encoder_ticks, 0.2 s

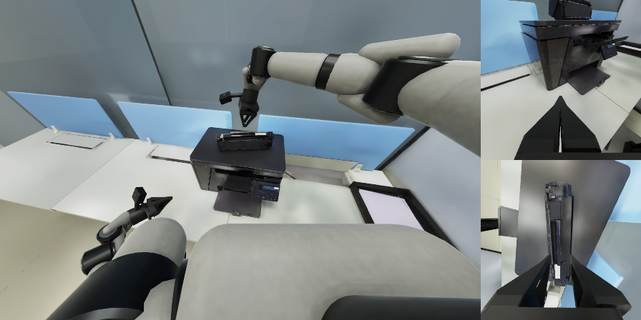R joints -82 11 -63 -73 6 46 -79, 570 42 375, 1 15 -99, 100 7 2, 33. L joints 46 23 52 -119 27 0 -82, 336 352 157, 69 -67 -26, -69 -72 0, 0. Torso joints 686. Base. Camera 61 60 667, 70 0 -71, 0 -100 0
1110,2176,1333,1222,2117,2573,1151,33,2572,2309,2641,691,2352,2043,1112,0,686,0,0,2048

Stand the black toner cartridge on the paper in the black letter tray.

1129,2171,1327,1225,2114,2571,1162,34,2572,2309,2641,691,2352,2043,1112,0,686,0,0,2048
